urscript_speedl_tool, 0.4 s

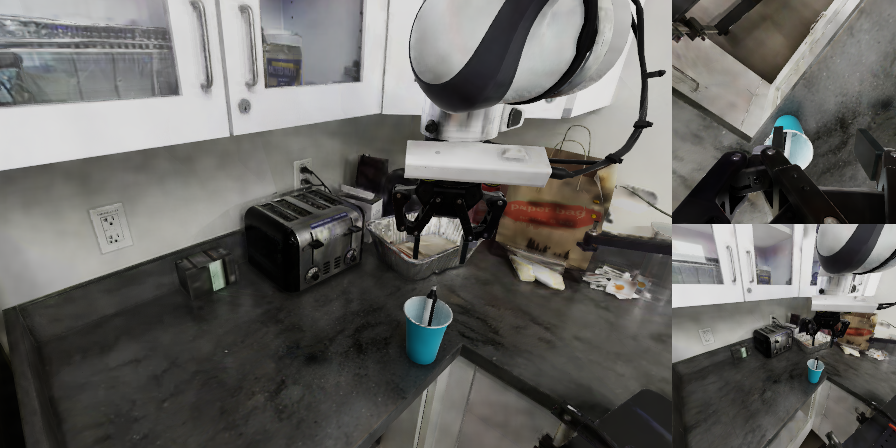R 149 258 433, 2 100 3, -98 2 19, 58. Camera 591, 1 44 90, 100 -2 0

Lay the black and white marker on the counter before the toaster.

speedl(in_tool([-0.121, -0.015, 0.086, -0.01, -0.19, 0.21]), a=5)
rq_move(87)
